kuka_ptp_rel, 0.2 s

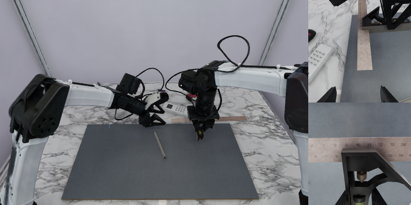R joints 40 119 100 -72 0 40, 304 -145 100, -1 0 -100, -1 -100 0, 29. L joints -36 125 87 -9 41 39, 371 -7 100, 3 -84 -55, -100 0 -6, 56. Camera -186 36 656, 76 -2 -65, -3 -100 -1

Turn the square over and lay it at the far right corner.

R: GRIP(0.0)
L: PTP_REL {A1 0.03, A2 -0.04, A3 -0.04, A4 -0.29, A5 -0.01, A6 -0.03}
L: GRIP(55.6)
